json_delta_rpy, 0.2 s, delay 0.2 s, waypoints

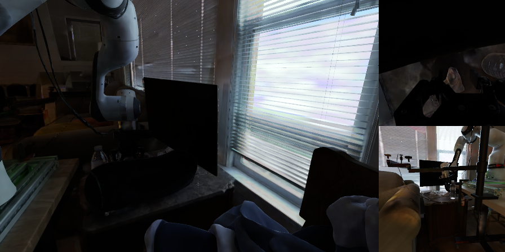R 345 -306 70, -21 3 -98, -11 99 6, 57. Camera -486 -344 490, 93 -26 -26, -27 -96 1

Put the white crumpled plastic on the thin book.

{"arm": {"position": {"x": 0.0, "y": -1.4, "z": -7.1}, "rotation": {"roll": -0.1, "pitch": 0.2, "yaw": -0.1}, "grip": 0.66}}
